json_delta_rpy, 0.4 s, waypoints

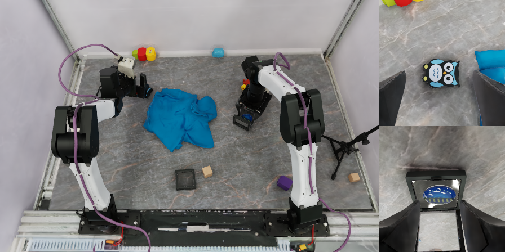R 406 -183 28, 4 -5 -100, -54 -84 2, 53. L 526 255 90, 86 -31 -39, -34 -94 0, 85. Camera -167 9 953, 49 3 -87, 1 -100 -3

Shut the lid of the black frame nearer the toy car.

{"right": {"position": {"x": 11.4, "y": -3.5, "z": 51.5}, "rotation": {"roll": 0.1, "pitch": 0.0, "yaw": 0.0}, "grip": 0.52}, "left": {"grip": 1.00}}
